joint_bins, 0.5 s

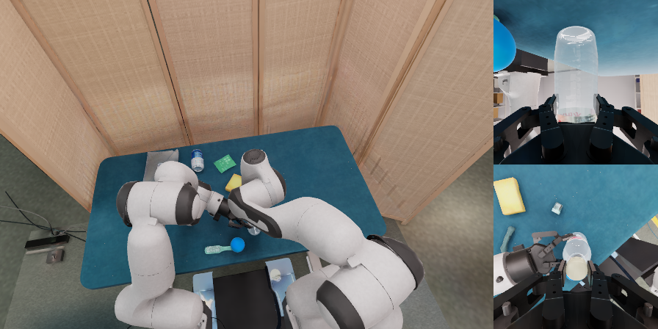R joints 15 -24 12 -151 6 127 19, 346 -70 251, 0 0 -100, -67 -75 0, 30. L joints -13 28 -1 -132 -72 102 -65, 350 -60 104, -42 -86 -30, 90 -44 0, 50. Camera -155 -14 1262, 57 -4 -82, -10 -99 -2

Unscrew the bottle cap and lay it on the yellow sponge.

129 128 127 128 128 128 128 0 128 128 128 128 128 128 128 32
